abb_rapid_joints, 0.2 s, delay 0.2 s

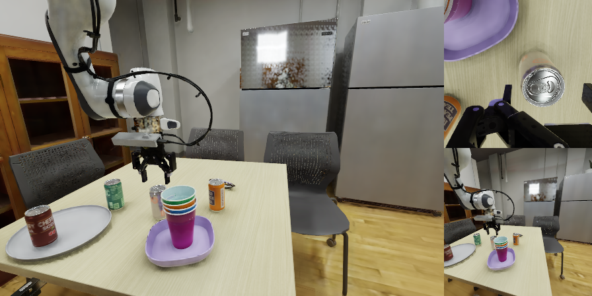R joints -1 28 5 -119 -5 147 6, 585 46 132, 0 0 -100, 0 100 0, 78. Camera 1 -323 420, 94 23 -26, 23 -97 -3
MoveAbsJ [-0.5,28.3,4.7,-119.1,-4.9,147.1,6.0], vmax, fine, tool0;
g_MoveTo 77.7;

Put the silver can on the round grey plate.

MoveAbsJ [0.0,34.4,4.0,-117.0,-5.7,151.1,6.6], vmax, fine, tool0;
g_MoveTo 78.0;
